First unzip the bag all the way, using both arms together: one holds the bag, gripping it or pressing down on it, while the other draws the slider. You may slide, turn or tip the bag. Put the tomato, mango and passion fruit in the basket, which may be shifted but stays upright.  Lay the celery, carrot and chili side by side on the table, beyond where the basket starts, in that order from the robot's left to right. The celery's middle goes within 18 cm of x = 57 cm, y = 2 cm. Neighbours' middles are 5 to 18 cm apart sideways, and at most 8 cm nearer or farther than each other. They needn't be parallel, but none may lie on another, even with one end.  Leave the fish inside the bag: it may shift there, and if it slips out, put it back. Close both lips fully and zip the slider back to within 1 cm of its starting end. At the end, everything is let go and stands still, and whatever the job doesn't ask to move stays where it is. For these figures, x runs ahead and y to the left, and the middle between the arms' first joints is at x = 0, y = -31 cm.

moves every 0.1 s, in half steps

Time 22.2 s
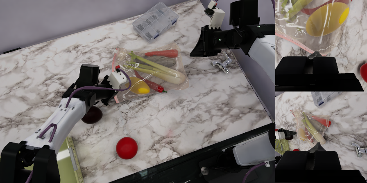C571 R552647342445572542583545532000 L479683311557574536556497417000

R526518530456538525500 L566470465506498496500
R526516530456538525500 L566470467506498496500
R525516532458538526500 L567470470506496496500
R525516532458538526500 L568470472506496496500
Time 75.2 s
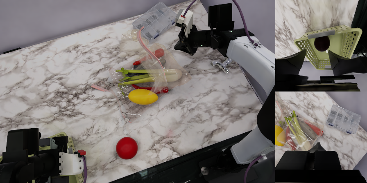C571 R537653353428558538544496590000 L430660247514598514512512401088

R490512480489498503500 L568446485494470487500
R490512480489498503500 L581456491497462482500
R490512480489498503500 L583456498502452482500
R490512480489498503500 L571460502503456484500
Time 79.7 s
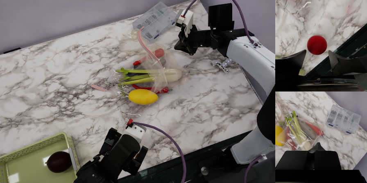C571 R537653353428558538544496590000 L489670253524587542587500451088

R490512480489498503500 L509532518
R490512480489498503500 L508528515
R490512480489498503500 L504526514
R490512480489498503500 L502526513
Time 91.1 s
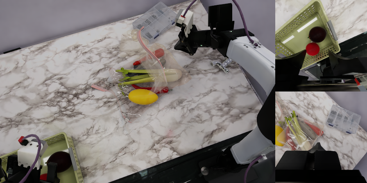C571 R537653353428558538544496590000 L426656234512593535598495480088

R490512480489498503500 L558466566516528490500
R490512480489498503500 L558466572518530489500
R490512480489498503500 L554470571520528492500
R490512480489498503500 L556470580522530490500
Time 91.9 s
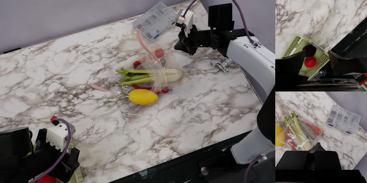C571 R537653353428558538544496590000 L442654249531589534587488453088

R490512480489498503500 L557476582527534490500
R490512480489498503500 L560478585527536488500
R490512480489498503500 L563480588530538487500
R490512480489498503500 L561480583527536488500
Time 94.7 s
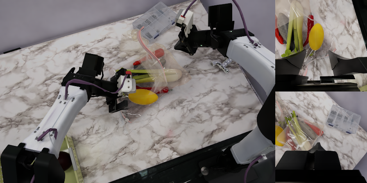C571 R537653353428558538544496590000 L491667304579561503505499400088

R490512480489498503500 L528486511507516492500
R490512480489498503500 L525486508507514492500
R490512480489498503500 L520486503504510493500
R490512480489498503500 L515484499504508493500
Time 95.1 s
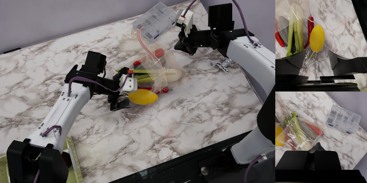C571 R537653353428558538544496590000 L493667305580560501501500400088

R490512480489498503500 L515482501504508493500
R490512480489498503500 L515482501504506493500
R490512480489498503500 L515482501504506493500
R490512480489498503500 L512484502504506493500
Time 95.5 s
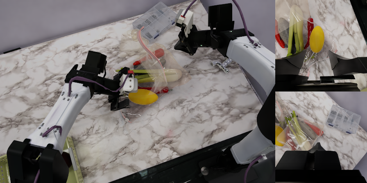C571 R537653353428558538544496590000 L494666305581559500500500400088

R490512480489498503500 L509486503504504495500
R490512480489498503500 L506492502
R490512480489498503500
R490512480489498503500 L499504497
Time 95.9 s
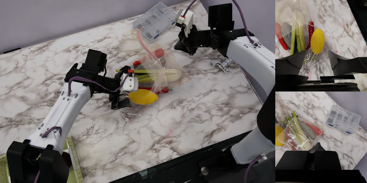C571 R537653353428558538544496590000 L495665306582557500498502400088

R490512480489498503500 L499504497
R490512480489498503500 L498504499
R490512480489498503500 L498504499
R490512480489498503500 L498504499
R490512480489498503500 L498504499
R490512480489498503500 L498504499
R490512480489498503500 L499504497
R490512480489498503500
R490512480489498503500
R490512480489498503500
R490512480489498503500 L515522499
R490512480489498503500 L527536501
R490512480489498503500 L531542502
R490512480489498503500 L533544502
R490512480489498503500 L527536507
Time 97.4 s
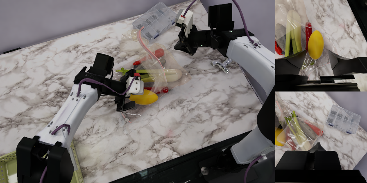C571 R537653353428558538544496590000 L500670304582557497496501400088

R490512480489498503500 L522530511501494503500
R490512480489498503500 L517524512503494503500
R490512480489498503500 L513524511503494503500
R490512480489498503500 L511524510503494503500
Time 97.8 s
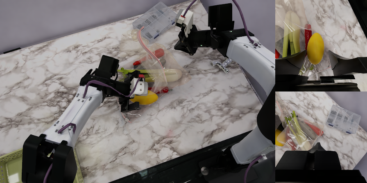C571 R537653353428558538544496590000 L504672304583556498497501400088

R490512480489498503500 L511522510503494505500
R490512480489498503500 L511522510503494505500
R490512480489498503500 L511522510501494504500
R490512480489498503500 L508520509501494504500
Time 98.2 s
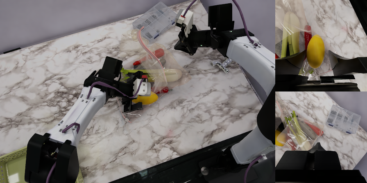C571 R537653353428558538544496590000 L506674304583556498497501400088

R490512480489498503500 L501518509501494504500
R490512480489498503500 L497514509503494505500
R490512480489498503500 L496512507503496505500
R490512480489498503500 L496512507501496504500
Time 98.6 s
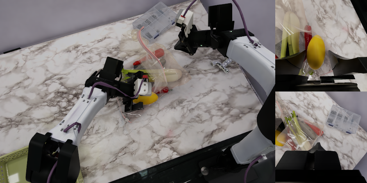C571 R537653353428558538544496590000 L507674305583556499497502400088

R490512480489498503500 L496512507501496504500
R490512480489498503500 L496512505
R490512480489498503500 L495510503
R490512480489498503500 L496510501
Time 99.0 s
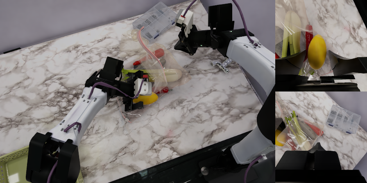C571 R537653353428558538544496590000 L507675306582557500498503400088

R490512480489498503500 L496508499
R490512480489498503500 L496506499
R490512480489498503500 L497506497
R490512480489498503500 L497506497
R490512480489498503500 L497506497
R490512480489498503500 L497506497
R490512480489498503500 L497506497
R490512480489498503500 L497506497
R490512480489498503500 L497506497
R490512480489498503500 L497506497
R490512480489498503500 L497504497
R490512480489498503500 L497504497
R490512480487498502500 L497504497
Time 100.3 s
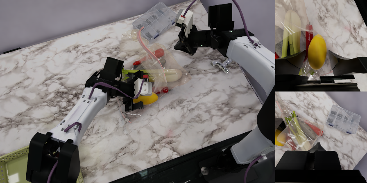C571 R537653353428558538544496590000 L507675306582557501499503400088

R490512480489498503500 L497504497497500501460
R490512480489498503500 L497504497497500501460
R490512480489498503500 L497504495497500501460
R490512480487498502500 L498504493496500501460
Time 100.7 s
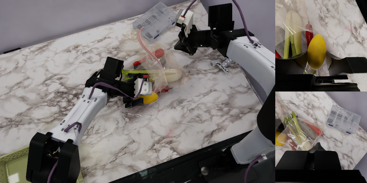C571 R537653353428558538544496590000 L507675307582557501499504400064

R490512480487498502500 L498504493497500501460
R490512480489498503500 L497504495497500501460
R490512480489498503500 L497504495
R490512480487498502500 L497504495
R490512480489498503500 L487494487
R490512480489498503500 L475486481
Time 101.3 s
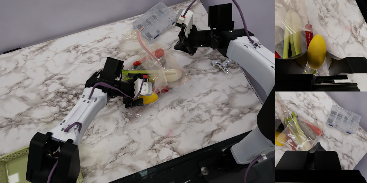C571 R537653353428558538544496590000 L506675306582557501498504400063

R492512480489498503500 L465470473
R492512480489498503500 L458456469
R490512480489498503500 L453436472
R490512480489498503500 L453414476
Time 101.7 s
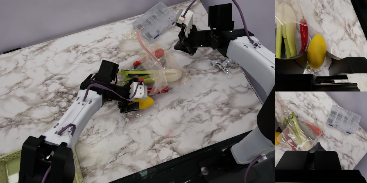C571 R537653353428558538544496590000 L501675300581559497500496400063

R490512480487498502500 L468414489509502497490
R492512480489498501500 L485416506519504494490
R492512480489498503500 L503418522527506490490
R492510480489498503500 L511418529530506487490
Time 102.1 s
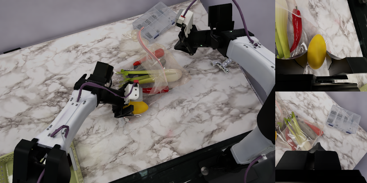C571 R537653353428558538544496590000 L496675295578562493501488401063

R490512480489498503500 L515418532532506487490
R490512480489498503500 L514418534532504487490
R490512480489498503500 L515420532530504487490
R492510480489498503500 L513432530527504488490
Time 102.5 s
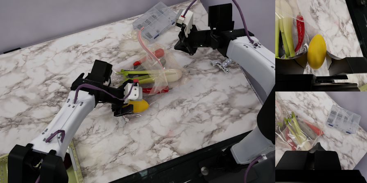C571 R537653353428558538544496590000 L496669297579561497500495400063

R492510480489498503500 L513454525520504490490
R490512480489498503500 L511478518511502491490
R490512480489498503500 L506494513504500495490
R492512480489498503500 L504502506
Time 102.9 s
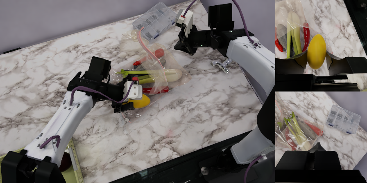C571 R537653353428558538544496590000 L498664299581558500498503400063

R490510480489498503500 L501504503
R490512480489498503500 L500506500
R490512480489498503500 L500506500
R492510480489498503500 L499508497
R492510480489498503500 L499508497
R490512480489498503500 L499510497
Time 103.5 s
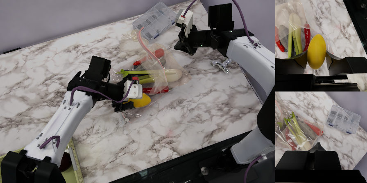C571 R537653353428558538544496590000 L498664300582558501498504400063

R490512480489498503500 L499510497
R492512480489498503500 L499510497
R490510480489498503500 L499508497
R490512480489498503500 L476500484493484502490
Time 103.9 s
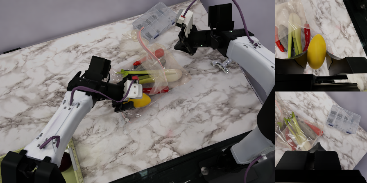C571 R537653353428558538544496590000 L498664300582558501499503400063

R492512480489498503500 L453492470491468501490
R492510480489498503500 L431484454489454503490
R490512480489498503500 L422458455494446504490
R490512480489498503500 L425442471502444507490
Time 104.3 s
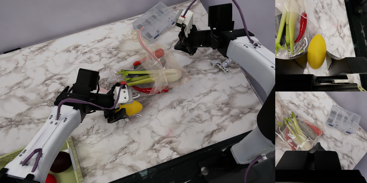C571 R537653353428558538544496590000 L489663291580559511519493402063

R492510480489498503500 L427450474502442507490
R492512480489498503500 L424466468497442509490
R490512480489498503500 L419478465492440510490
R490512480489498503500 L419478465491438509490
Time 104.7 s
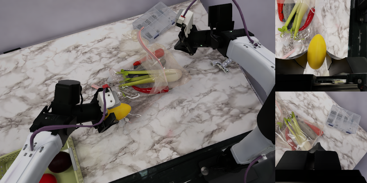C571 R537653353428558538544496590000 L478657285574561529543490410063

R492512480489498503500 L418478462492438510490
R492512480489498503500 L416478460491438509490
R490512480489498503500 L415482459491438509490
R490512480489498503500 L413486456489438509490
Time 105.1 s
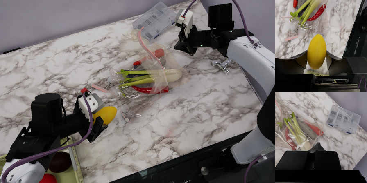C571 R537653353428558538544496590000 L467651279563563546566488426063

R490512480489498503500 L413492450486438510490
R492512480489498503500 L413496446484438511490
R492512480489498503500 L411500443482438511490
R490512480489498503500 L409502443480438510490
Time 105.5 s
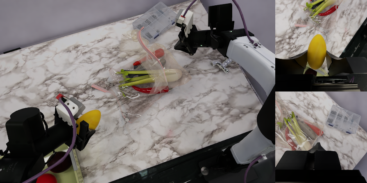C571 R537653353428558538544496590000 L456646273547566559584486447063

R490510480489498503500 L409506438480436510490
R492512480489498503500 L409508436480438510490
R492512480489498503500 L410510434480438510490
R490512480489498503500 L409510436478438510490
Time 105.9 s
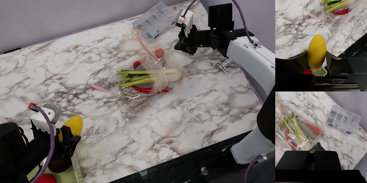C571 R537653353428558538544496590000 L445643265529570565595485474063

R490512480489498503500 L409514436478438510490
R492512480489498503500 L412514435478438510490
R492512480489498503500 L412510435480438510490
R490512480489498503500 L411506437482438511490
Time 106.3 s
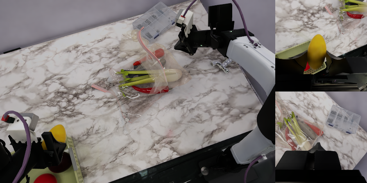C571 R537653353428558538544496590000 L435643258513575565599484499063

R490512480489498503500 L409506438482440511490
R492512480489498503500 L409506438482440511490
R492512480489498503500 L410502441484440511490
R490512480489498503500 L412500441485442512490
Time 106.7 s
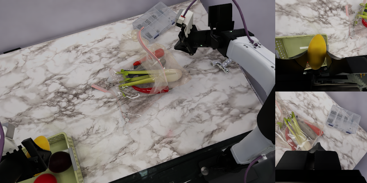C571 R537653353428558538544496590000 L421645249492581558594486532063

R490512480489498503500 L411498443485442514490
R492512480489498503500 L409504443485442514490
R490512480489498503500 L410508441485442514490
R490512480489498503500 L410520441485442514490
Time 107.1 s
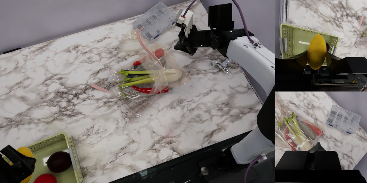C571 R537653353428558538544496590000 L410645242476584549581490557063

R492512480489498503500 L410530441483442513490
R490512480489498503500 L414546442481444513490
R490512480489498503500 L418562443480446510490
R490512480489498503500 L440552457484462510490
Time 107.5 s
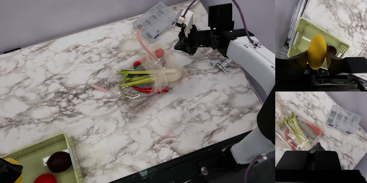C571 R537653353428558538544496590000 L400650234465587535564494577063

R490512480489498503500 L448560466486470510490
R492512480489498503500 L454566472489476513490
R492512480489498503500 L459564476489480513490
R490510480489498503500 L469566479490484511490
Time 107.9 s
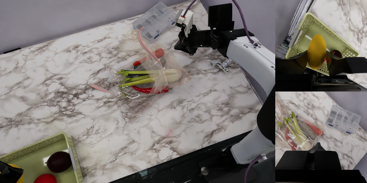C571 R537653353428558538544496590000 L396659231462588528556497583063

R490510480489498503500 L472556489494490513490
R490512480489498503500 L476556490496492513490
R492512480489498503500 L478552489494492513490
R490512480489498503500 L480542489496492513490
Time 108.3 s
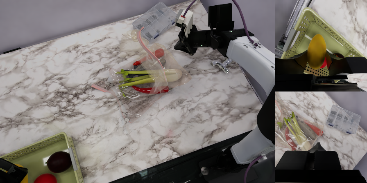C571 R537653353428558538544496590000 L395667231462588528555497584063

R490512480489498503500 L480534491496494513490
R490512480489498503500 L482532490494494511490
R490512480489498503500 L483530488492494510490
R492512480489498503500 L485532487492494510490
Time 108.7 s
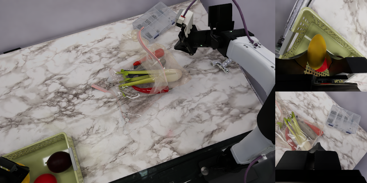C571 R537653353428558538544496590000 L395670232460587529555497584063

R492512480489498503500 L486532485492494510490
R490512480489498503500 L489530484492494510490
R490512480489498503500 L489524484492494510490
R490512480489498503500 L489518484492494510490
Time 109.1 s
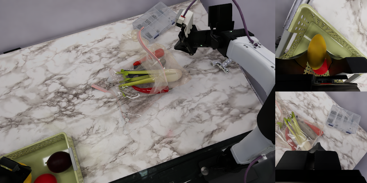C571 R537653353428558538544496590000 L394672232460587529554497584063

R492510480489498503500 L489514484491494509490
R492512480489498503500 L489512484491496508490
R490512480489498503500 L491514482491496508490
R490512480489498503500 L492512485491496508490
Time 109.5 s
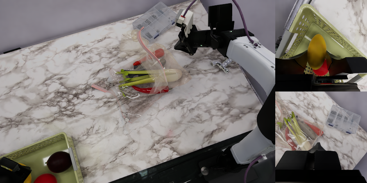C571 R537653353428558538544496590000 L394673231458587527553499585063

R490512480489498503500 L494508487492496506490
R490510480489498503500 L494500494496498505490
R490510480489498503500 L496498499
R490512480489498503500
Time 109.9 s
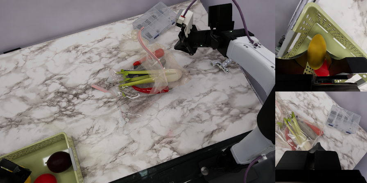C571 R537653353428558538544496590000 L393674230456586524551503586063

R492512480489498503500
R490512480489498503500
R490512480489498503500
R490512480489498503500 L502500501501502498518
R492512480489498503500 L502500501501502498518
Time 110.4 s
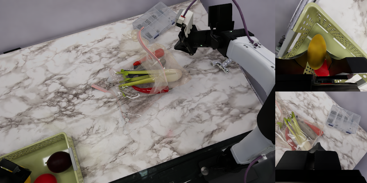C571 R537653353428558538544496590000 L393674230455586524551503586071

R492512480489498503500 L502500501501502498518
R490512480489498503500
R490512480489498503500
R490512480489498503500
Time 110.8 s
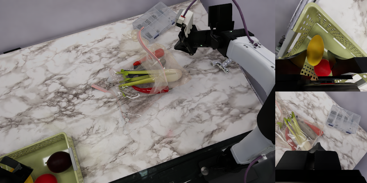C571 R537653353428558538544496590000 L393674230455586524552503586080

R490512480489498503500
R492510480489498503500
R492512480489498503500
R490512480489498503500 L502468501
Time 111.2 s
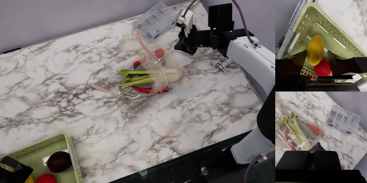C571 R537653353428558538544496590000 L393674230456586525552502585080

R490512480489498503500 L500436500
R492512480489498503500 L500406500
R492512480489498503500 L494384504
R492512480489498503500 L522410516497496497500
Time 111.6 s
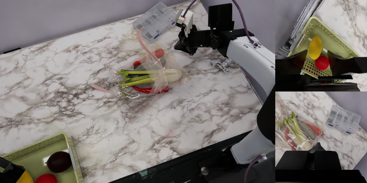C571 R537653353428558538544496590000 L392664231455585526553502585080

R490512480489498503500 L553444526494494487500
R490512480489498503500 L577468536489490482500
R490512480489498503500 L556482521490486484500
R492512480489498503500 L550482521492480487500
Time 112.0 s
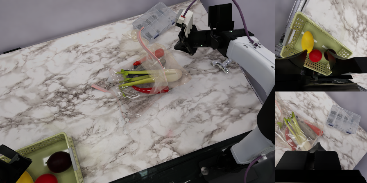C571 R537653353428558538544496590000 L402656238463589526556499583080

R492512480489498503500 L551478525494476487500
R492512480489498503500 L562474542494478487500
R490512480489498503500 L546478534495480490500
R490512480489498503500 L543482529495478490500
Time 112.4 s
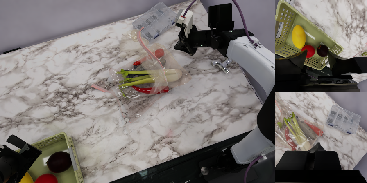C571 R537653353428558538544496590000 L411654244469592523553497585080

R490512480489498503500 L547486530495476490500
R492510480489498503500 L560484543496478488500
R492512480489498503500 L547486537497482491500
R492512480489498503500 L546488534497480491500
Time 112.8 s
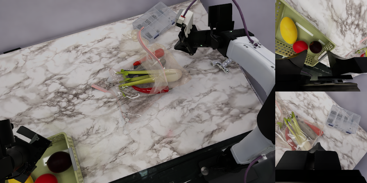C571 R537653353428558538544496590000 L420653250474594520549495587080

R490512480489498503500 L551488538497478489500
R490512480489498503500 L566488549496480486500
R492510480489498503500 L552488540497484489500
R492512480489498503500 L553492539498482487500
